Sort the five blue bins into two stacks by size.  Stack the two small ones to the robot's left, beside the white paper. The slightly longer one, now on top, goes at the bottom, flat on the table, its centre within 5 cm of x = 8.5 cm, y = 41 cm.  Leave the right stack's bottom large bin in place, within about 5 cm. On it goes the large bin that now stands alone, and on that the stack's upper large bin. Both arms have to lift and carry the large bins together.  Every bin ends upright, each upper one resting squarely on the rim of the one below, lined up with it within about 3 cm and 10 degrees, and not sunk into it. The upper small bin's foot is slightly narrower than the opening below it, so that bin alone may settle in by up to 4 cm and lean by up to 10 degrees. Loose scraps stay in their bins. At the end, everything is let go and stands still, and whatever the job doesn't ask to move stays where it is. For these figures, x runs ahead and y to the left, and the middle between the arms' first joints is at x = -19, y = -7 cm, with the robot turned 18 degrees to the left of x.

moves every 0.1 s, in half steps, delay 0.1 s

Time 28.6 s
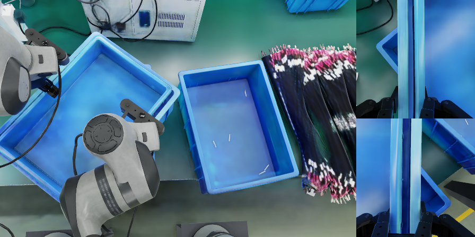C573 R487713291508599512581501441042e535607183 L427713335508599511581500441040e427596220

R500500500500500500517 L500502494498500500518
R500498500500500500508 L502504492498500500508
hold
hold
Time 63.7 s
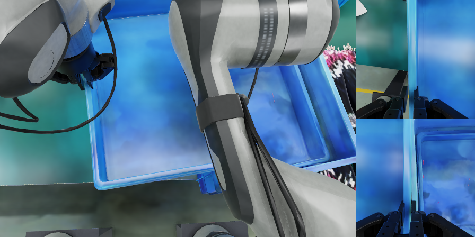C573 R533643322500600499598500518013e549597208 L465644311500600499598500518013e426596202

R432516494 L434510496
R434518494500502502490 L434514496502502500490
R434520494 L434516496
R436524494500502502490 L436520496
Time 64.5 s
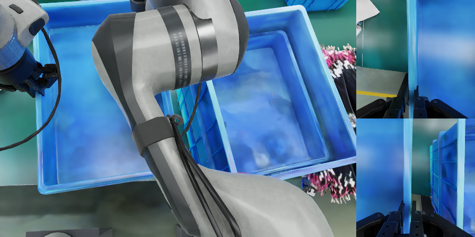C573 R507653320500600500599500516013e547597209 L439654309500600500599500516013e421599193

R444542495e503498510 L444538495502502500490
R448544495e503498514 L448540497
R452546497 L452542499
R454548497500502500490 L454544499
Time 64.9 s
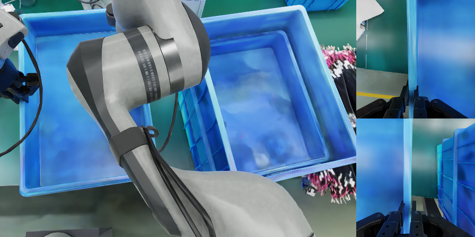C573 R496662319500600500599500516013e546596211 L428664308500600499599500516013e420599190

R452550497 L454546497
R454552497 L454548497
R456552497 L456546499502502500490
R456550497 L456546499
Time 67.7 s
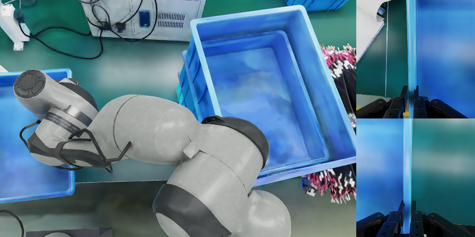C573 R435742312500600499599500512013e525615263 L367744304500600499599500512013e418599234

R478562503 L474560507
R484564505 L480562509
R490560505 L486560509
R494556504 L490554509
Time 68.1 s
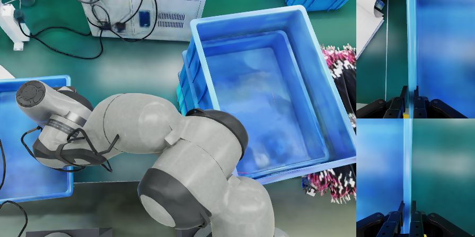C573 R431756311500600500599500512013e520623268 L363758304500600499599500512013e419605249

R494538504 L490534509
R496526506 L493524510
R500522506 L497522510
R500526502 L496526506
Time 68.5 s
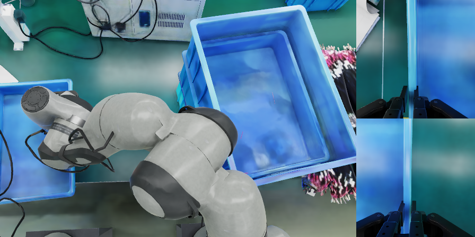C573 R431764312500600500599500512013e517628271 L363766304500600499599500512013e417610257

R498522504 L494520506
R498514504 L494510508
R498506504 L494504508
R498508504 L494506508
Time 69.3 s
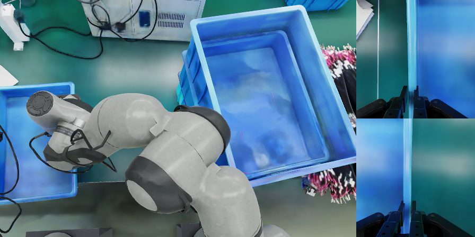C573 R431771312500600500599500512013e515631273 L363773304500600499599500512013e415614262

R500504504 L494502506
R500504502 L494502506
R500504502 L494502506
R500504504 L494502506
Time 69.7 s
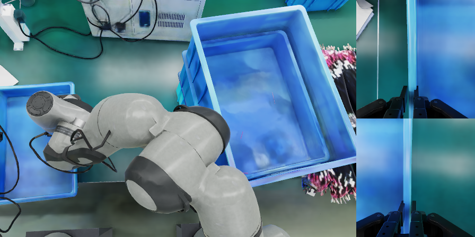C573 R431772312500600500599500512013e515632273 L363773304500600500599500512013e414614262

R500504504 L494502506
R500504502 L494502506
R500504502 L494502506
R500504502 L494502506
R500504504500502500527 L494502506502502502527
R500504504500502500527 L494502506502502502527
R500504502500502500527 L494500506502502500526
R496500500500500500519 L498498506500500500517
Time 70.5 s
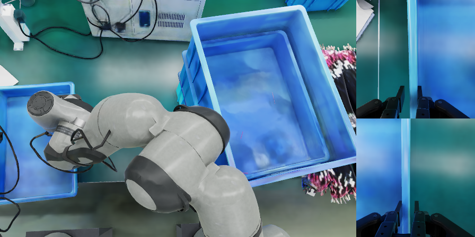C573 R431772312500600500599500511025e515632273 L362774304500600500599500511028e414615262

R498498500500500500510 L498496506500500500507
hold
hold
hold
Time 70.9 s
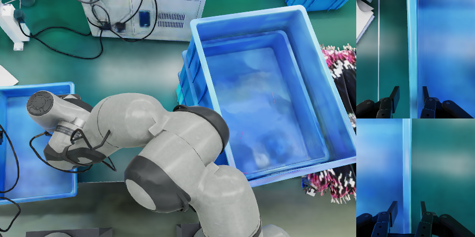C573 R431772312500600500599500511040e514632273 L362773305500600500599500511040e414615263

hold
hold
hold
hold
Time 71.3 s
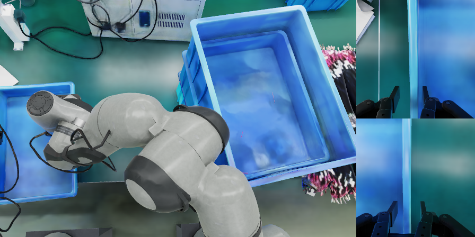C573 R431772312500600500599500511040e515631273 L362773305500600500599500511040e414614262

hold
R500472500 L502472500
R500444500 L502444500
R510412495500500500505 L514412503500500498505
R520404491498500500505 L522406505500500498505
R539412484498498500508 L543412516500498500507
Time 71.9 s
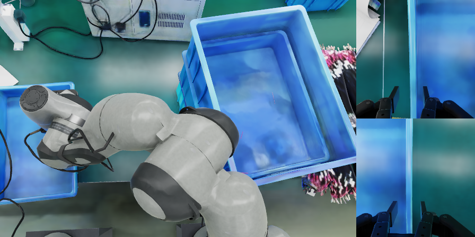C573 R431760312500600500599500511043e519625269 L364761306500600500599500511043e418608253

R551420481 L559420523
R557426475498496500507 L570426526500496500506
R555426473 L568424528
R557426475498496500506 L566424526502496500506
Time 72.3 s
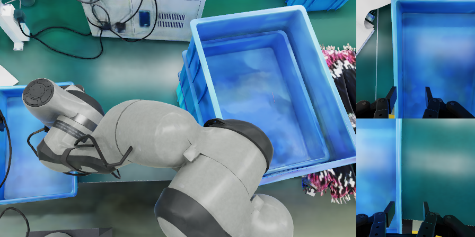C573 R441743308501600500599500513050e528612259 L376744311501600501599499513050e420600236

R557426477 L570426528
R557426477498498502506 L572428528502498500507
R555426475498496502500 L570426530500496500500
R557426475498496500506 L568424530500496500506
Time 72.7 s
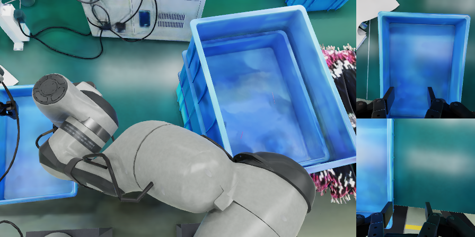C573 R453727304500600499599500515057e536602243 L391728317501600502599499516057e419597221

R555426475 L568424530
R555426477500496500507 L570426530502498500506
R555426477 L568426530502496500500
R557426477498498502506 L570426530502496500507
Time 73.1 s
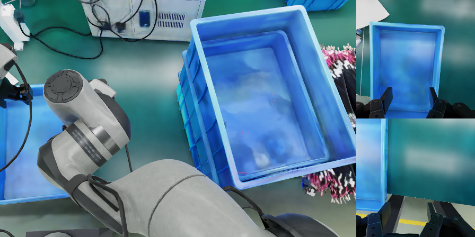C573 R464712299501600499598499518064e541597222 L405713323501600503598498518064e420596214

R555426477498496502500 L570426532
R555428477498496502507 L572426532500496500507
R553428475 L572426532
R553426475498496502506 L572424532502498498507
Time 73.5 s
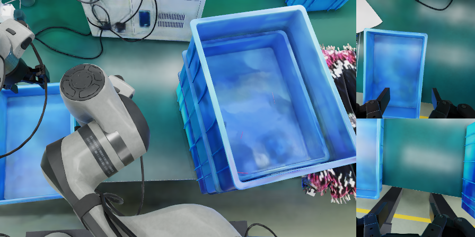C573 R476697295501600499598499520071e545598204 L420697330500600504598499520071e421596212

R553424477 L572426532502496498500
R553426477498496500506 L570428532500496498506
R553426477 L572428534
R557428479500496500507 L574428534500496500506
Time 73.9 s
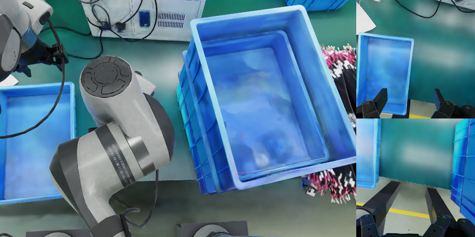C573 R487681290501600498598500522077e550601191 L434682336501600505597498523078e423596214

R561428480500494502500 L576430532502494500500
R569436482498492500506 L584438529502494498505
R573440486498490500500 L588442529502492498500
R570456492498490500500 L582458525502492498500
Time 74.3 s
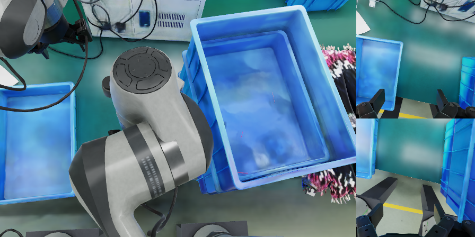C573 R500667287501600497596500527084e554604183 L450667342501600507596497527084e427596219

R564466494498492500500 L573468518504492498500
R558474495498492500500 L563476514504492498500
R562478498498490500500e522506491 L567480514504490500500
R566480498500488500500 L575484516504490500500
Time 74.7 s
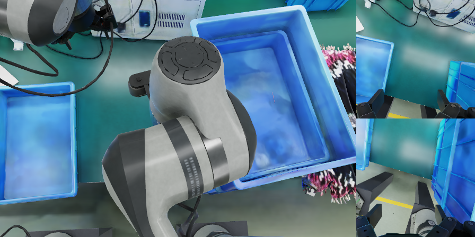C573 R514661285502600496595500532085e557606180 L464661345501599510594495534085e431597224

R566484500498488500500 L573488516504490500500
R568490502498486500500 L569490512504488498500
R572494504498486500500 L569492510506488500500
R570496506498486500500 L573498510506488500500
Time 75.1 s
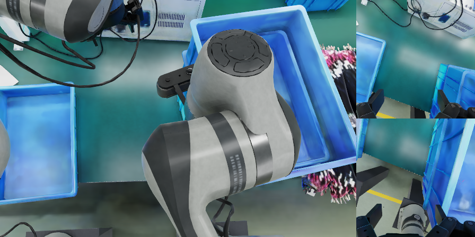C573 R528658286503600495591500541085e561607178 L479658347501599513591494542085e435597228

R570498504498486500500 L573500510506488500500
R570500506498486500500 L571502510504486500500
R573500508500486500500 L571502508506486500500
R570500506500486500500 L573502508506488500500
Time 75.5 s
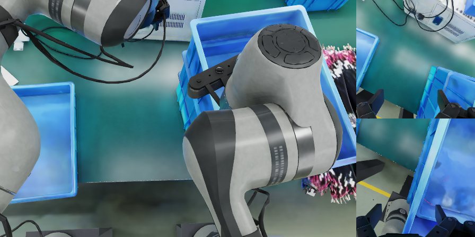C573 R543658287504600493587500550085e563607178 L493658349499599517586492551085e439599232

R570502506498486498500 L571502508506488500500
R570502506498486498500 L569500510506486502500
R571502510498486500500 L571502510506486502500
R571500510498486500500 L572502506504486502500
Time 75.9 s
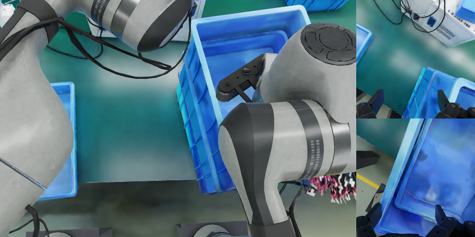C573 R558658288506600493581500558085e565607178 L508658350497598522580490559085e444601236

R573500510498486500500 L571502508504486500500
R571500508498486498500 L571500508504488502500
R571500508500486498500 L571500508506488502500
R571500510500486498500 L570500506504486502500
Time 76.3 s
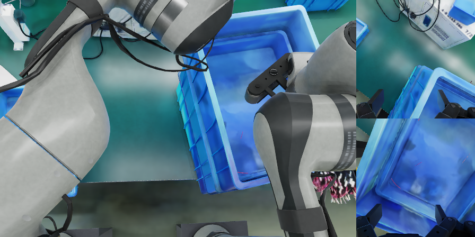C573 R573658289507599492575500566085e567607179 L522659351493597525574488566085e452605242

R571500512498486500500 L570502506504486502500
R571502510498486500500 L569502508504486502500
R565502510498486500500 L567502508504488502500
R541500508500492500500 L542500504502494500500
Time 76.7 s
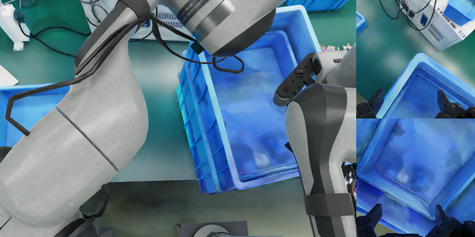C573 R587659291509599491568500573085e568606181 L536659352489596527567486573085e461611248

R532498506500494500500 L534500504502494500500
R533500508500492498500 L530500504502494500500
R534502506500492500500 L536502504502494502500
R526502506 L532504504
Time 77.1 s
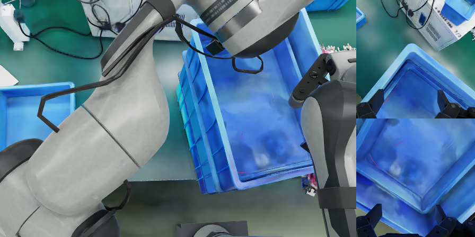C573 R595659291510599491564500577085e569606182 L543659353487595529563485576085e467617252

R520498507500496500500 L520500505500496500500
R518498507 L516500503
R516500505500496500500 L518502501500498500500
R514502505 L518502503
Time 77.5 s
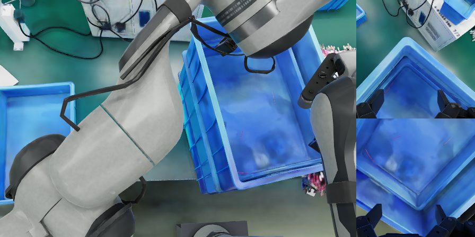C573 R599659292511599491562500578085e569605183 L547659353486595529560485578085e472622254

R514500505500496500500 L516500503502498500500
R514500505 L514502503
R510500503 L510502499
R504500504 L504502500
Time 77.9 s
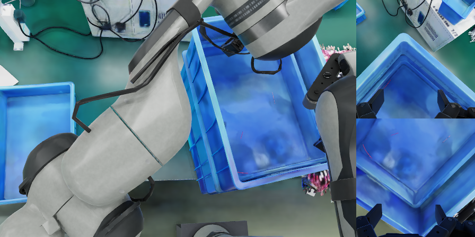C573 R601659292511599491561501580085e570605184 L550659353485594530559484579085e475625256

hold
L502504502
L502504502
L502504502
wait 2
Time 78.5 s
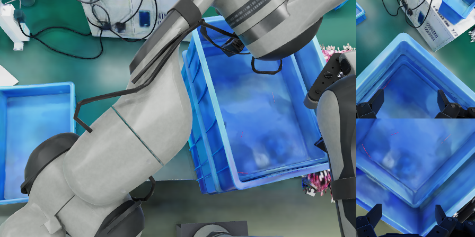C573 R602659293511599491560501580085e570605184 L550659353485594530559484579085e475626256

hold
hold
R500526500 L502526500
R502552500 L504550500
R502574500 L502572500
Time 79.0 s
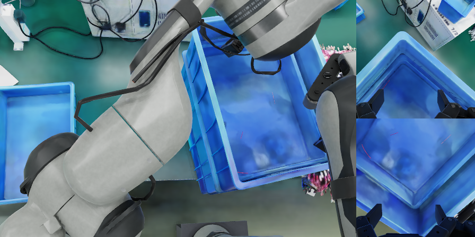C573 R602662293511599491560501580085e570605184 L550662354485594530560485579085e475625256

R502574498 L500570498
R500556498 L498554496
R500558498 L500552496
R500562498 L498558498
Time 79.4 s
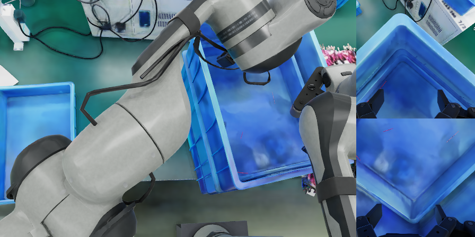C573 R602676293511599491560501580085e571606183 L551676354485594530560485579085e472622254

R500562498 L498554500
R500560500 L496556500
R500560500 L496552498
R500560500 L496554498
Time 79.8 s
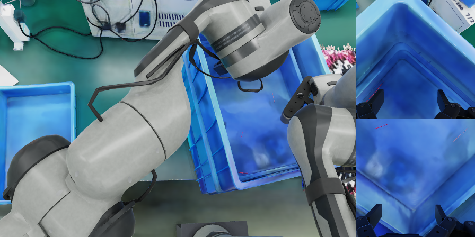C573 R602688293511599491560501580085e571606183 L551688354486595529560485579085e471621254

R508548494 L490542507
R513534489 L485530513
R511522489 L488518509
R509510489 L489508511
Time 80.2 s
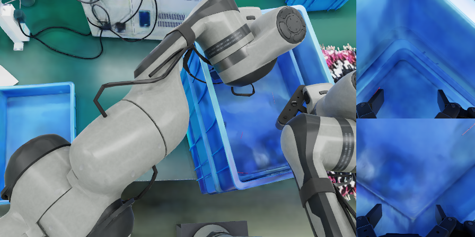C573 R604697291511599491560501580085e571606183 L549696355486595529559485579085e471621254

R511498485 L487498513
R509498485 L487498513
R507500488 L489500511
R509502485 L487500515
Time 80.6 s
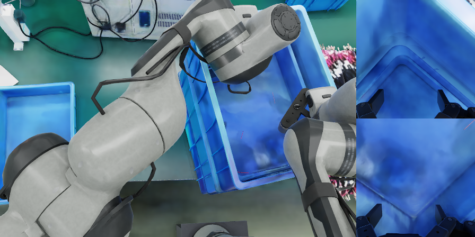C573 R605697290510599492560500580085e571606182 L548696357486595529560485579085e470621255

R511502483 L485500519
R513502479 L481500523
R517502475 L478500527
R518504471 L474500532
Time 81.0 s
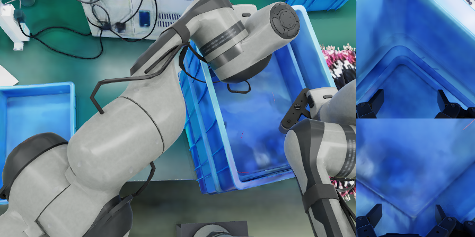C573 R605697290510599493561499580085e571607181 L548696357487595528560485578085e470621255

R518504471 L474500532
R518504471494498496500 L474500532504496502500
R518504471494498496500 L474500532504496504500
R518504471494498496500 L474500532504496504500
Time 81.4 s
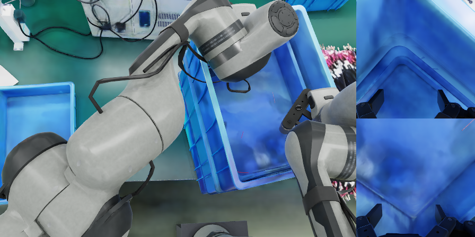C573 R605697291510599494560499580085e571607180 L548696357487595528560485578085e470621255

R518504469494500498500 L474500532506498504500
R518504469494500498500 L474502532506498504500
R518504469494500498500 L474502532506498504500
R518504469492500498500 L474502532506496504500
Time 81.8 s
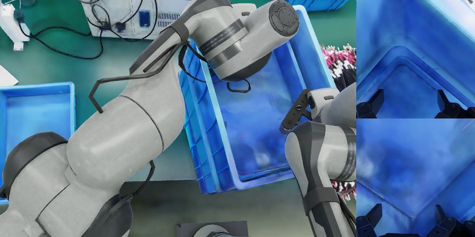C573 R605697291510599495560498580085e571607180 L548696357487595527560486578085e470621255

R518504469492500498500 L474502532506496504500
R518504469492500496500 L474502532506496504500
R518480469492500496500 L474476532504498504500
R518454469492500496500 L474450532504498504500
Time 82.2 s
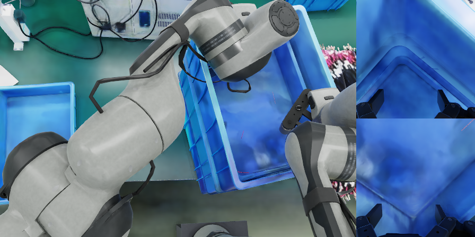C573 R605697291510599495560498580085e571607180 L548696357487595527560486579085e470621255

R516422469492500498500 L474416532506496504500
R514410467492500500500 L472404530506496504500
R514406465492500498500 L472400528506498504500
R514402467492500498500 L470398530506498504500
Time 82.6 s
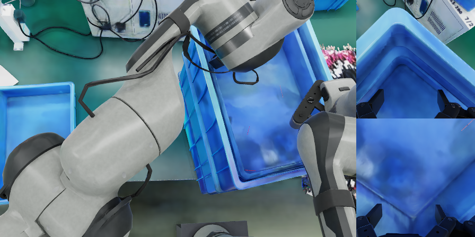C573 R606681291510599495560498580085e570608179 L548681356487595528560485578085e470621255

R510402461492500498500 L467396524506496504500
R508402457492500498500 L465398520504496504500
R510406459492496498500 L459404516504492504500
R512410465492492498500 L455408513506490504500
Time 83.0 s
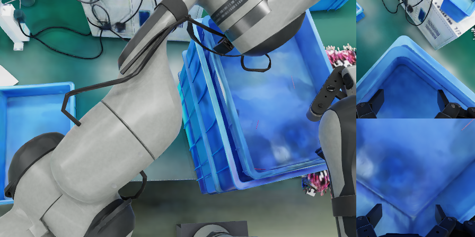C573 R604661289510599495560498580085e570608179 L546661355487595527560486579084e471622255

R533448488492480498500 L446446503506476504500
R551484509492468496500 L436480496506464506500e475464477
R561506523492464496500 L431502488506462506500
R557500521494466496500 L435494486506464506500
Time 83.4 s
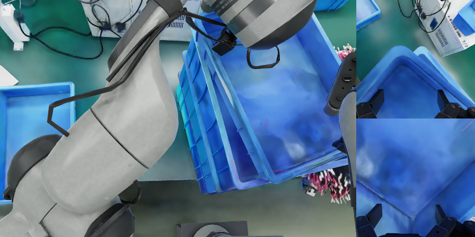C573 R608653294511599496545498589085e571606183 L540652349483596524546486588084e471621254

R542492504496480498500 L448490499506476504500
R538496500496484496500 L456494503504480506500
R540498504494482496500 L456500501504478506500
R541500508494482496500 L452494495504478506500
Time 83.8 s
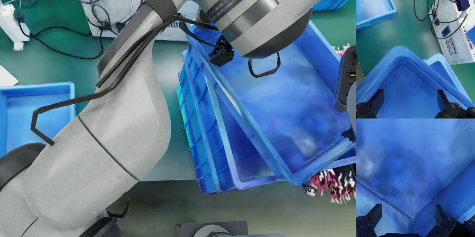C573 R612653300512599498530498595085e574604188 L535652343479595521530486594084e467615249

R538498504496486496500 L454490501506482504500
R531496490498494496500 L461494510504490506500
R529504484496498496500 L469502514504494506500
R527510482496500496500 L471508518502496506500
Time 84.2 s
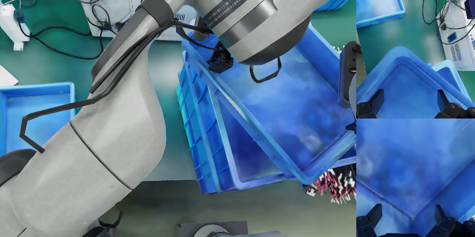C573 R614653304512599499522499598085e575603191 L533652340477595520522485596084e465612246

R525512487496498496500 L471510516502496506500
R523508487498500494500 L471504516504496506500
R521506487498500494500 L475500513504496504500
R515506487 L479502513504496504500
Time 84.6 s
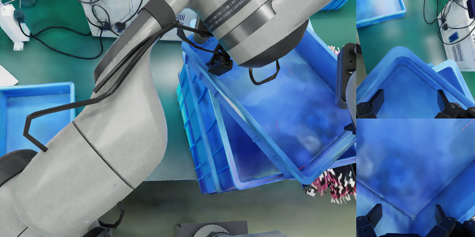C573 R614655304512599498521499598085e575603192 L534655340477595520522485597084e465612246

R513506487 L481502511502498506500
R513502487 L481500511502498506500
R515500489 L481500511
R515498489 L483500511
